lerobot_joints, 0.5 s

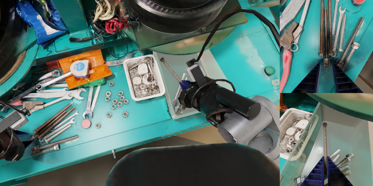R joints -5 -31 11 -140 -29 79 -83, 375 -145 57, 64 35 -69, 48 -88 0, 9. L joints 40 78 28 -128 86 61 122, 231 366 40, 22 -26 -94, -76 -65 0, 29. Camera 143 15 752, 28 -2 -96, -8 -100 0
{"right_j1.pos": -5.1, "right_j2.pos": -31.4, "right_j3.pos": 10.7, "right_j4.pos": -139.7, "right_j5.pos": -29.3, "right_j6.pos": 78.7, "right_j7.pos": -82.9, "right_grip.pos": 8, "left_j1.pos": 39.6, "left_j2.pos": 78.3, "left_j3.pos": 27.6, "left_j4.pos": -128.5, "left_j5.pos": 86.3, "left_j6.pos": 61.0, "left_j7.pos": 122.3, "left_grip.pos": 28}

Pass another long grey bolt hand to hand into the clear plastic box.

{"right_j1.pos": -6.8, "right_j2.pos": -29.0, "right_j3.pos": 13.1, "right_j4.pos": -137.3, "right_j5.pos": -25.2, "right_j6.pos": 78.7, "right_j7.pos": -81.4, "right_grip.pos": 21, "left_j1.pos": 39.8, "left_j2.pos": 78.1, "left_j3.pos": 27.7, "left_j4.pos": -128.5, "left_j5.pos": 86.1, "left_j6.pos": 61.0, "left_j7.pos": 122.4, "left_grip.pos": 28}
